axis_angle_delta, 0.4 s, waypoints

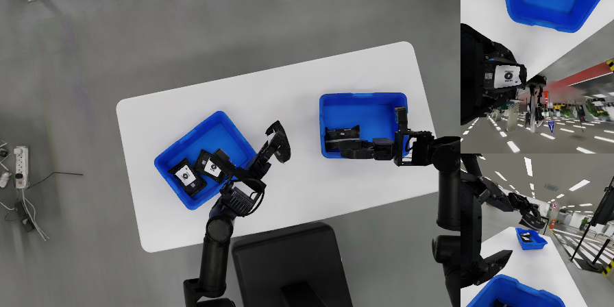R 476 -128 238, 22 94 -27, 25 -32 -91, 99. L 548 47 238, 61 -64 -46, 25 -40 88, 66. Camera 459 209 1233, 7 -1 -100, -21 -98 0

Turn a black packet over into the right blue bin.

right position: -0.7 3.2 3.3; rotation: 0.63 0.49 -0.60 17.8
left position: -0.7 -4.3 2.7; rotation: -0.93 -0.23 -0.29 14.7; gripper: 4.8
